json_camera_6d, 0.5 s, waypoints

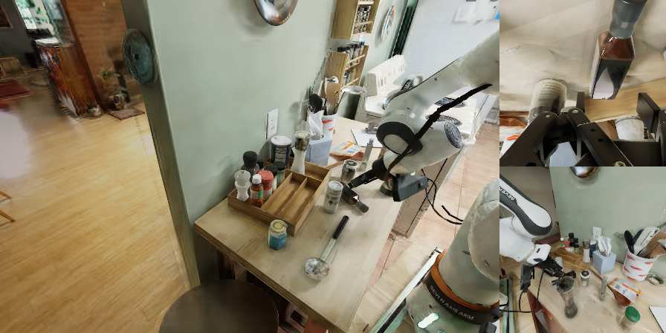R 383 59 870, -27 40 88, -88 27 -40, 56. Camera 629, 0 -82 -57
{"arm": {"position": [0.383, 0.059, 0.870], "rotation": [0.396, 0.876, -0.275, -0.877, 0.271, -0.397], "gripper": 0.056}}

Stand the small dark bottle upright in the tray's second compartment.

{"arm": {"position": [0.391, 0.065, 0.862], "rotation": [0.381, 0.874, -0.301, -0.889, 0.257, -0.379], "gripper": 0.056}}
